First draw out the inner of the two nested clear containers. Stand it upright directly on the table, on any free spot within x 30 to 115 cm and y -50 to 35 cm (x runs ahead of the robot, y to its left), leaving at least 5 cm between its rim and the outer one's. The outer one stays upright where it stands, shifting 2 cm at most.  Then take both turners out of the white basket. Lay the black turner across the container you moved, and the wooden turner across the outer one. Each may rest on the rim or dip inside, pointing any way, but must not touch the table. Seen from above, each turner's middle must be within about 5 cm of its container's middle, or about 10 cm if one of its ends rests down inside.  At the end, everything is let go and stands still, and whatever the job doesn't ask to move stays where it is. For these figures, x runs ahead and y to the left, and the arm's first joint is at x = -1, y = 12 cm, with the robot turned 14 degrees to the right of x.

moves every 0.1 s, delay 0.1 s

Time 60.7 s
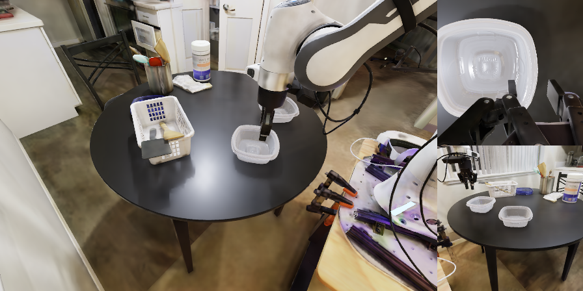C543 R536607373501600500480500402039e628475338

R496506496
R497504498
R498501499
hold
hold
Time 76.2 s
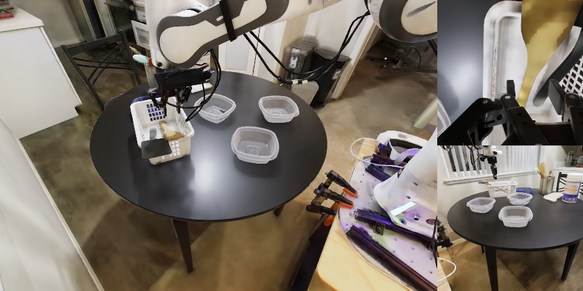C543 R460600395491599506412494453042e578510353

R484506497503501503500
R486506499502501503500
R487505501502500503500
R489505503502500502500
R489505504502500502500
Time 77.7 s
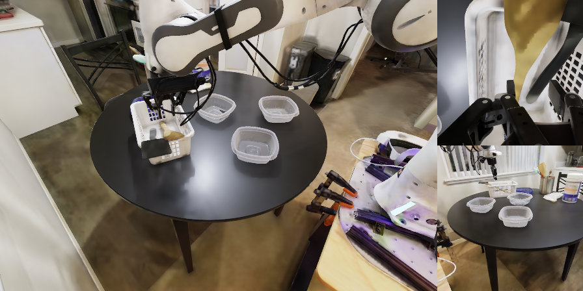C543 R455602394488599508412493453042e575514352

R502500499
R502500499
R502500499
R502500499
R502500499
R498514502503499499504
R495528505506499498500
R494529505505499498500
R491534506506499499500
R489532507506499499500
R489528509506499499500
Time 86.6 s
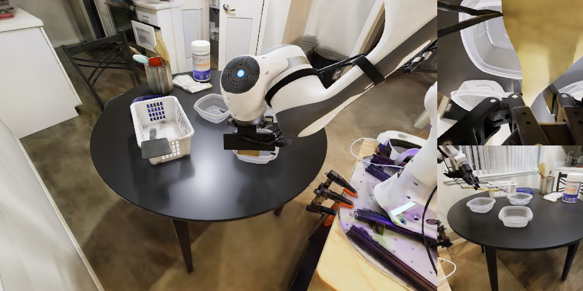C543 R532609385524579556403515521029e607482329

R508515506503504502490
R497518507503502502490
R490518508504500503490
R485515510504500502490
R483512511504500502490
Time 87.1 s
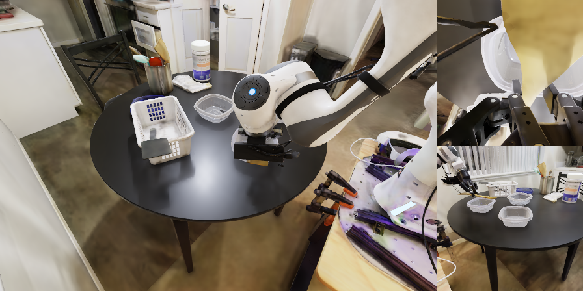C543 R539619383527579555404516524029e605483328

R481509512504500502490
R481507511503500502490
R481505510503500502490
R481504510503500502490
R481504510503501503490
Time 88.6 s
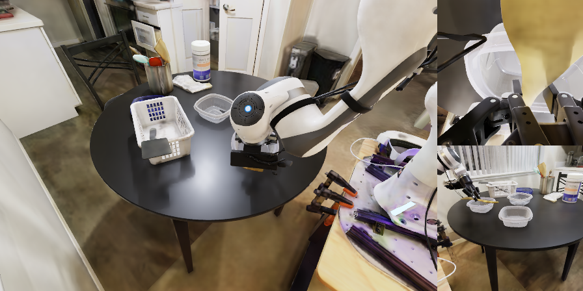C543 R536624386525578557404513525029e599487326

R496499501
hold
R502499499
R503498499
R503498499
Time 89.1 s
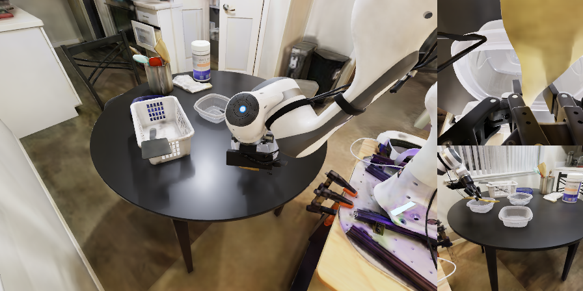C543 R534625386525578557404513525029e597488325

R503498499
R503498499
R503498499
R502498499
R502498499
R501498499
R501498499
R501498499500499500522
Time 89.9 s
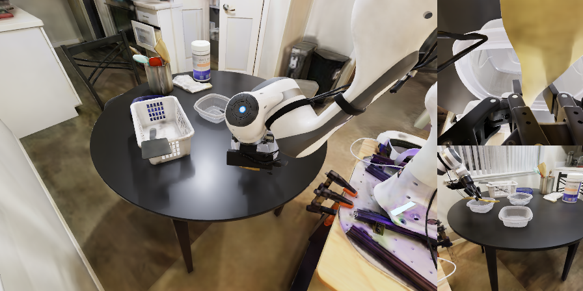C543 R534625387526578557404513525029e597488325

R501498499500499500522
R501499499500499500522
R501499499500499500516
R502500499500499500507
R502501499
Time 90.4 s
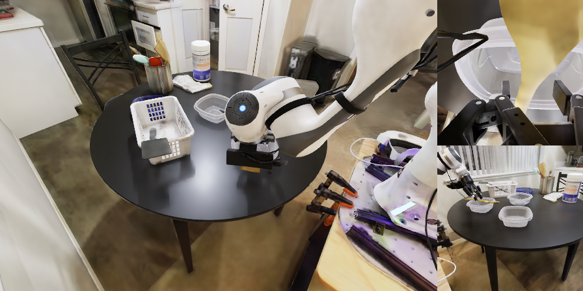C543 R534624386525578557404513525051e598488325

R502501500
hold
hold
hold
hold
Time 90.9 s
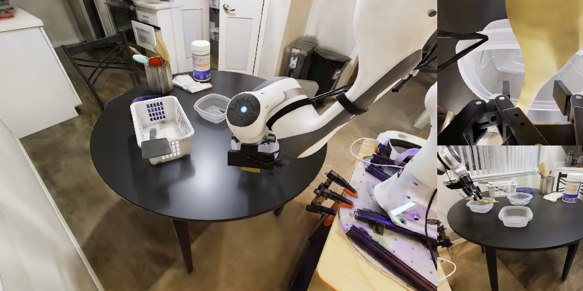C543 R535624386525578558404513524051e598487325

hold
R493486492
R487472482
R475464482494495503500
R464462485488491506500
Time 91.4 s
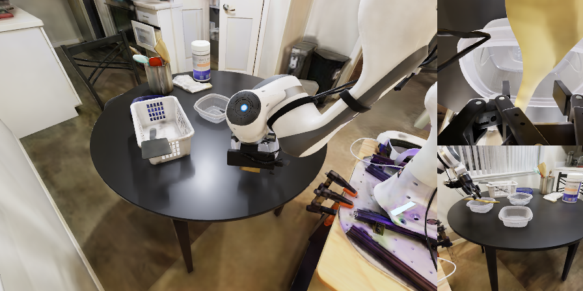C543 R531618382522579557403512521051e602485327

R458464492483488508500
R455468497480487509500
R452471500479486510500
R450474500479486510500
R448477499480485510500
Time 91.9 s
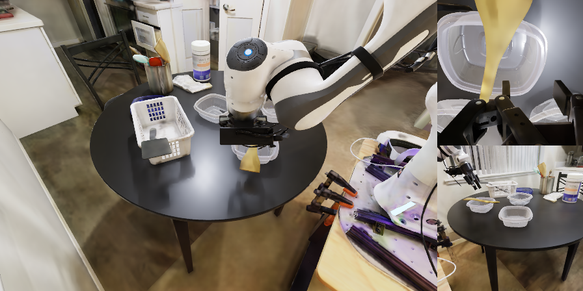C543 R516606381504592538400504502051e609481333

R447481498481485510500
R459489499487489507500
R458493500489491506500
R453497499489491506500
R449498500489491506500
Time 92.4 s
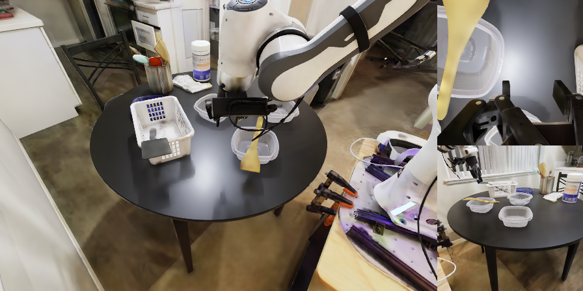C543 R505599380492597522401494489051e609481336

R443503503490492506495
R439508505491492505495
R436513505491492505500
R449515505493495503500
R449517504492495503500
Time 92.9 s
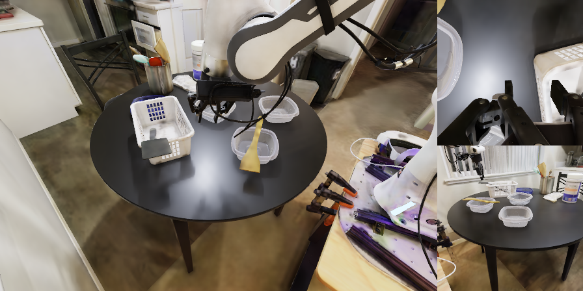C543 R487597380482598508404484479046e601485338

R447517503491494502500
R442515502489493503500
R453514503492495502500
R451516503491494502495
R448517501490494502495
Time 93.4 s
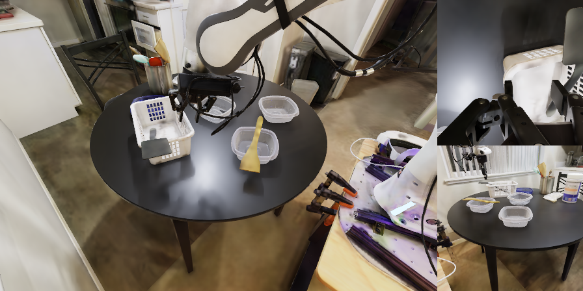C543 R474597381477597499406478473046e593491341

R445517500489493503500
R452517501490495502500
R456519501491495502500
R460519501491496502500
R462518499492496502500
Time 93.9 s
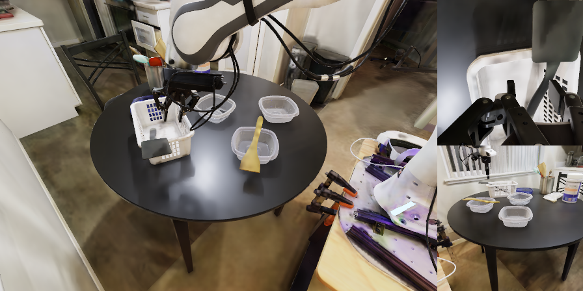C543 R460597380474596488410471468041e584500346

R466517500492497501500
R470517500493497501500
R474517499493498501500
R476517499494498501500
R478517499494498500500
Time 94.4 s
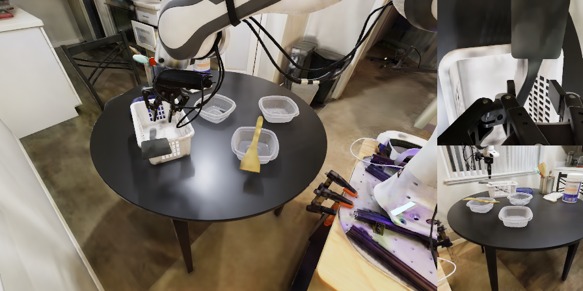C543 R454597381472595484411468466041e580505349

R479517499494498500500
R480517499493499500500
R483517499494499500500
R486517499495500500500
R489517498495500500500
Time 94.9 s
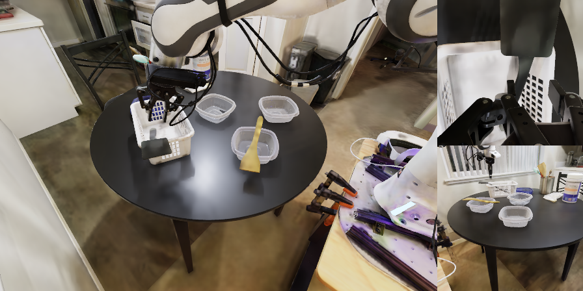C543 R450597381472594481412467465041e578509350

R491517497495500500500
R492516497495500500500
R493516498496500500500
R493515500497500500500
R494511500
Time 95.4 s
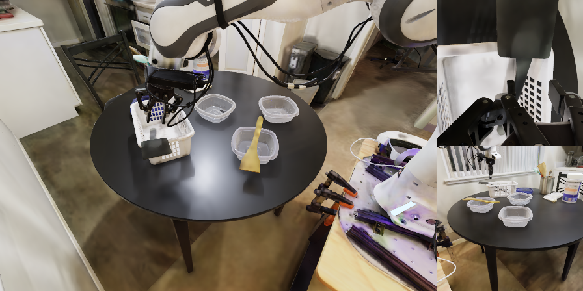C543 R449601380472594478412466466041e576511351

R495506500
R497501499
R499497499
R501496499
R502497500
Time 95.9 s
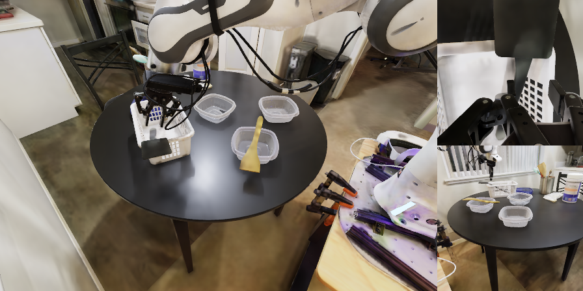C543 R447602380472593478413465466041e575514352

R503499500
R504500500
R504500500
R504500500
R504500500
R504500500
R499513504
R495525507
R492533510
R488537508
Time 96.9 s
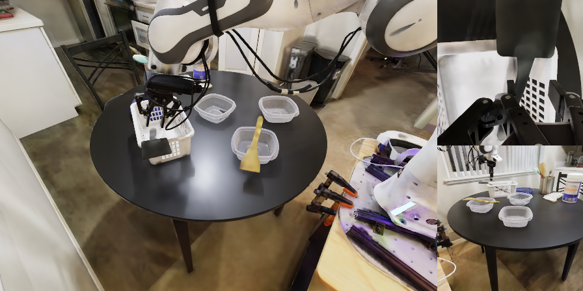C543 R448605381473594477412467466041e574516353

R483533506
R479527504
R479519503501500503500
R480515502501500504500
R481512502501500504500
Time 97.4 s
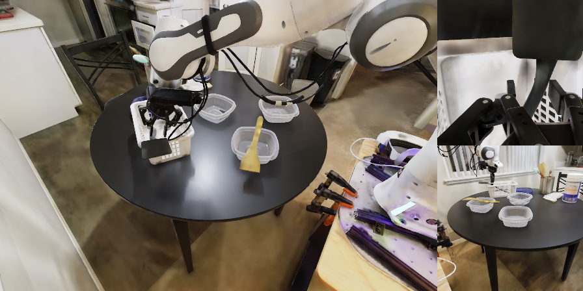C543 R448615382475594477411468466041e571521354

R482511502501500504500
R482512501501500504500
R482512501501500504500
R483513501501500503500
R484513501501500503500
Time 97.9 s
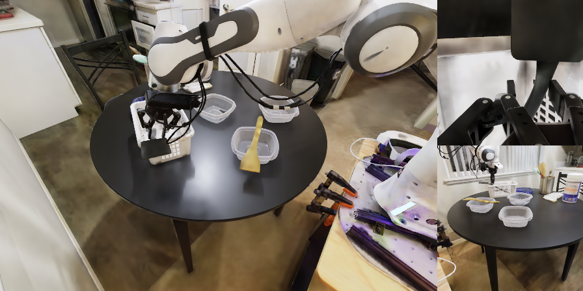C543 R446617381475594477412468466041e571523354

R486513501
R487512501
R488512501
R489511501
R489511501
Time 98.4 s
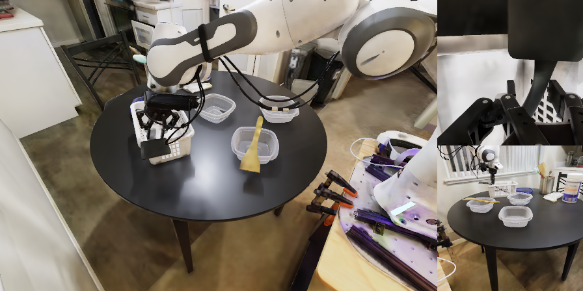C543 R445618381474594477412467465041e570526354

R490509502
R492504503
R494498503
R497494502
R499494500
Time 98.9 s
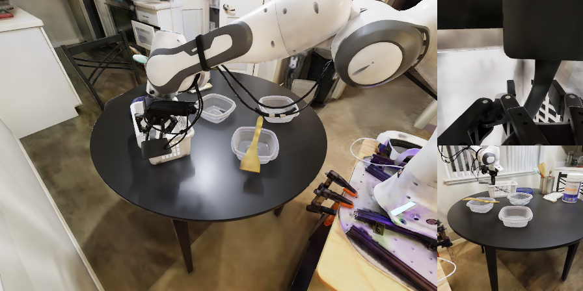C543 R442621382472594478413466465041e569529355

R501496499
R503498498
R503500498
R504500498
R504500499
R504500499
R504500499
R504500499
R504500499
R503499499
R503499499
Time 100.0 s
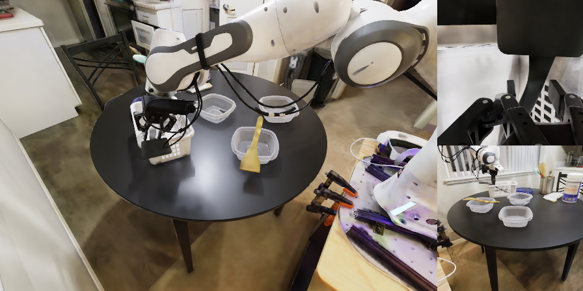C543 R442620382472593478413466465041e569529355

R503498499
R502498499
R502498499
R501499499
R501500499500500500460
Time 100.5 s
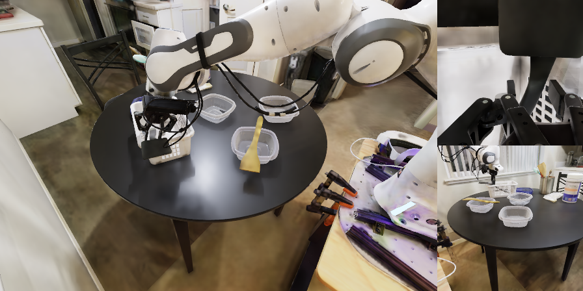C543 R442620382472593478413466466041e569528355

R500500499500500500460
R500500500500500500460
R499500500500500500470
R499500500500500500475
R499500500500500500475
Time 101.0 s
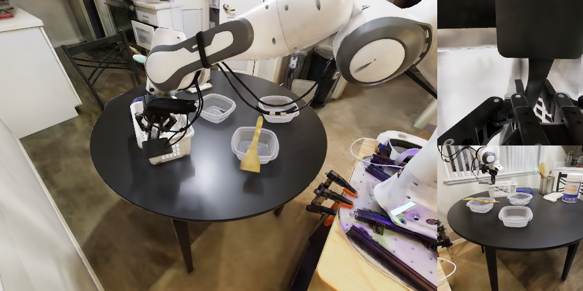C543 R443620382473593478412466466024e569526354

R499500500500500500475
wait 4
R501489495
R503478490
R503472489508500503490
R505470490516501505490
R507472493523502507490
R510475494527502508490
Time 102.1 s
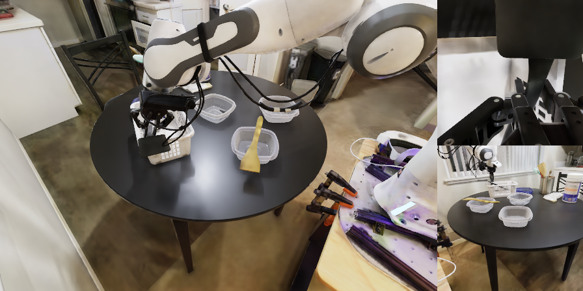C543 R441612378468594486415465461024e571520349

R512476495528502508490
R514476497528502509490
R514472498526502509490
R513469497525502509490
R519470509517502507490
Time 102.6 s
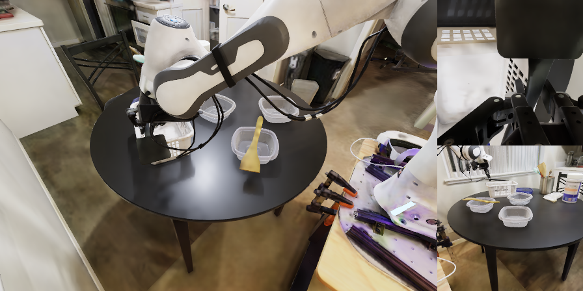C543 R443603376459589519417472451024e577508335

R526473521510502505490
R529477530505502503490
R532483539504502502490
R531488539503500502490
R530492537503499502490
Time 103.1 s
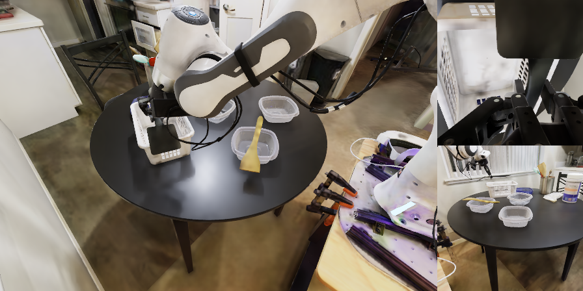C543 R454598388459588526415474454024e582501333

R522494526502498502490
R521495525502497502490
R521494526502497503490
R524494530502497503490
R519494524502497503490
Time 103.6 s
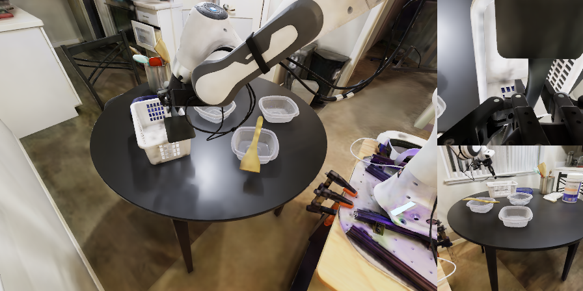C543 R464598400460588527414475455024e586497338

R519493525501497503490
R519493526501497503490
R522493530501498503490
R517493524501498503490
R518493526502498503490
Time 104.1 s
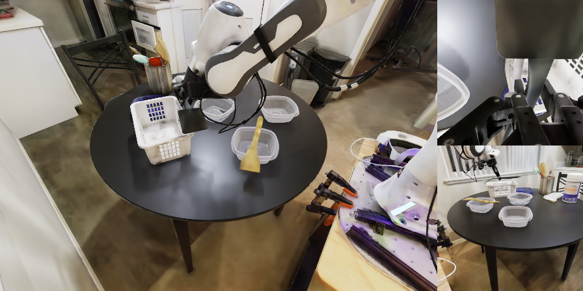C543 R473599412461588527414475457024e589495343

R519493527502497503490
R522493531502498503490
R517493525502498503490
R518492527502498503490
R518492528502498504490
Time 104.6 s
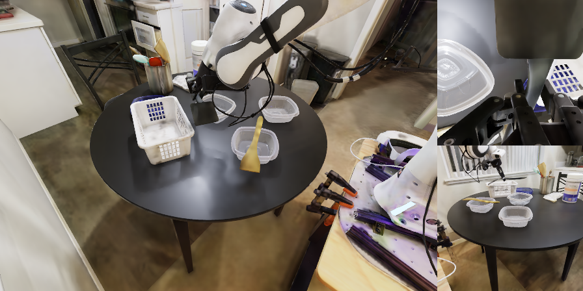C543 R481599422461588528413475458024e592493348

R521493533502498504490
R517493527502498503490
R518494529502498503490
R518495530502498503490
R521496534503498503490
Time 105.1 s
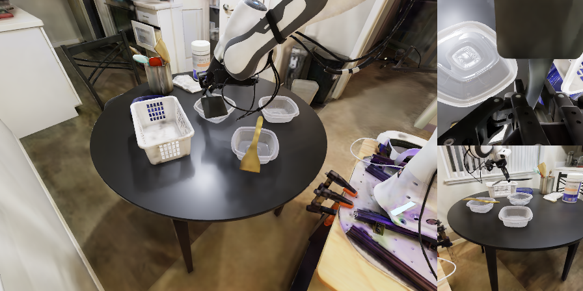C543 R490600434460588527413473458024e595492354

R516496528503499503490
R515504527503499502490
R513513525503499502490
R514521527503498503490
R509532523504498503490
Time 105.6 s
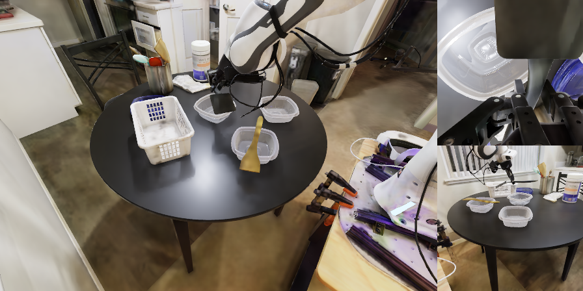C543 R498604442460588526413473459024e597493359

R503538519504499502490
R497539513504499502490
R492534509504499502490
R490525508504498502490
R490518510504499502490
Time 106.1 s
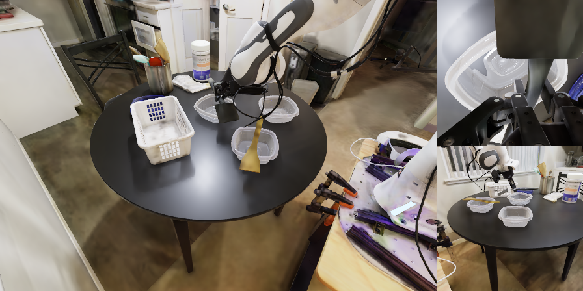C543 R501618444461588526413473459024e594497364

R490513512504499503490
R489510513504499503490
R489509513504499503490
R489508514504499502490
R489508513504499502490
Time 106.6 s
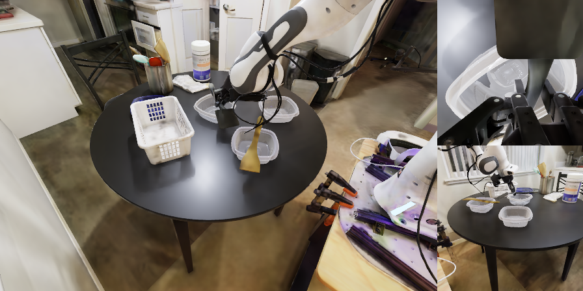C543 R501623443461588526413473459024e593499367

R489508513504499503490
R489507513504499503490
R489505513504499503490
R489502513504499502490
R489499513504499503490
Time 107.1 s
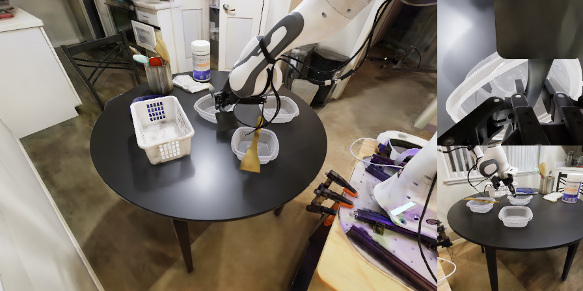C543 R501625444461588526413473459024e592501368

R489498513504499503490
R489498512504499502490
R490499512504499502490
R491500511503499502490
R494501508
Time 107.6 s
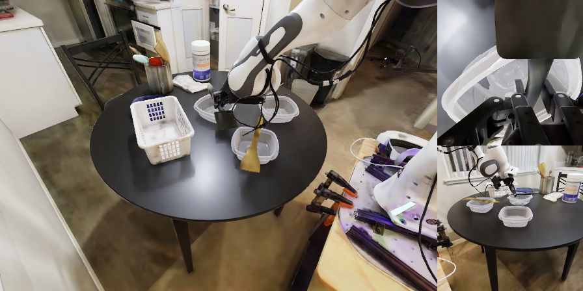C543 R499625446459587528413473458024e591502369

R496501504
R498500502
R499499499
R500498498
R501499498
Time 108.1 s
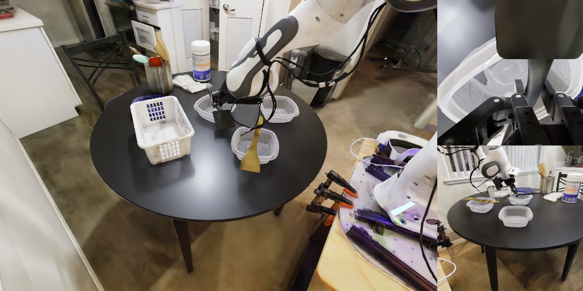C543 R498625447458586529414472457024e591504370

R502499498
R502499499
R502499499
R502499499
R502499499
R502499498
R502499498500500500526
R502499498500500500526
R502499498500500500526
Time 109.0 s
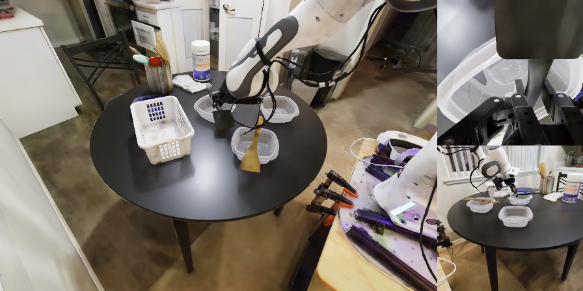C543 R498625447458586529414472457031e591504370

R502499498500500500519
R502499498500500499510
R503499498
R503500498
R502500498
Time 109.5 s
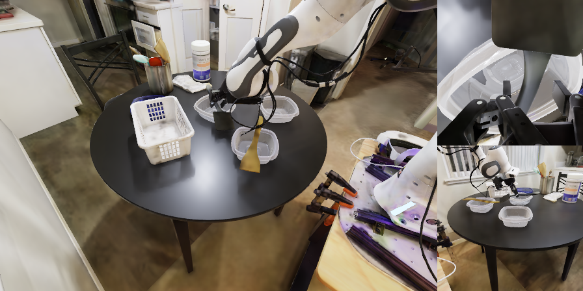C543 R498625447458586529414472457050e591503370

hold
hold
hold
hold
hold
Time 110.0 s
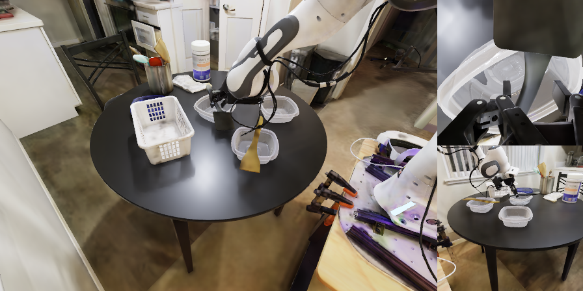C543 R498625447458586529414473457050e591502368

R509481494
R518461488
R524442482499500500518
R527430478498500500518
R528425475498500500535
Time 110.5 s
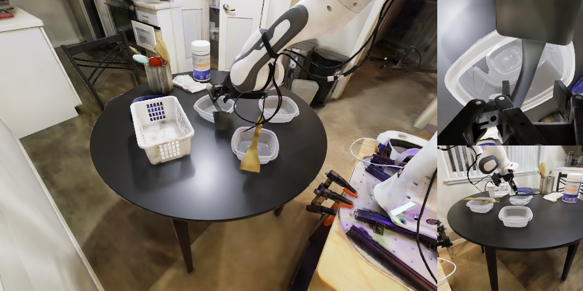C543 R502613445458586531414474456061e596496363

R528425475498501500526
R521448479498501500517
R515472485498501499508
R508492490
R504503496
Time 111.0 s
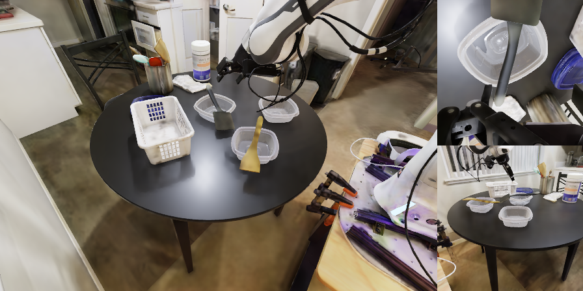C543 R509593439458586529414472456087e609484354

R500505499
R498503501
R497501502
R497501503
R497501503
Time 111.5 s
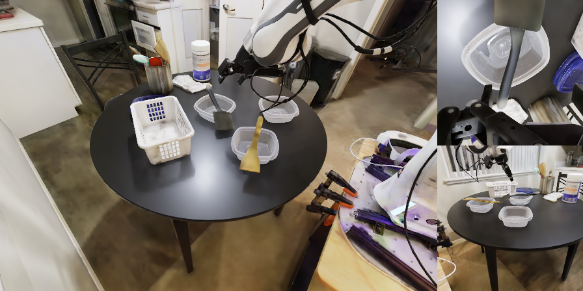C543 R510594438459586529414473457087e609483353

R497501503
R497501503
R497500503
R497500503
R497500502
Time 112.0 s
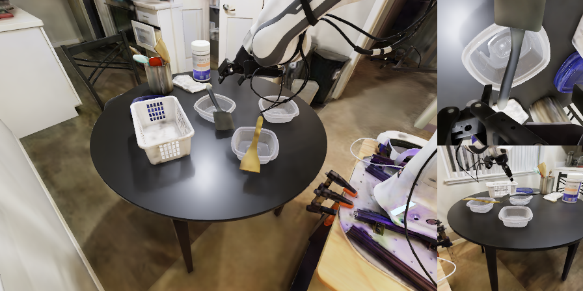C543 R510594438459586529414473457087e609483353

R498500502
hold
hold
hold
hold
